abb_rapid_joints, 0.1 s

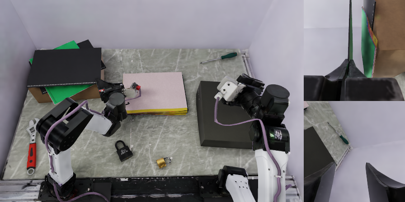R joints -9 41 56 -31 -24 -67, 274 -310 341, 93 27 -25, 35 -42 84, 51. L joints -38 108 41 66 -57 90, 406 192 171, 95 33 -2, -2 2 -100, 2. Camera -186 5 971, 52 -3 -85, -2 -100 2
T_ROB_R: MoveAbsJ [-9.1,41.3,55.7,-31.0,-24.0,-67.1], vmax, fine, tool0;
T_ROB_R: g_MoveTo 51.1;
T_ROB_L: MoveAbsJ [-38.1,108.5,40.7,66.0,-57.1,90.4], vmax, fine, tool0;
T_ROB_L: g_MoveTo 2.3;

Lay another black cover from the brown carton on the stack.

T_ROB_R: g_MoveTo 52.3;
T_ROB_L: MoveAbsJ [-37.8,106.9,40.9,65.2,-57.7,90.2], vmax, fine, tool0;
T_ROB_L: g_MoveTo 0.0;
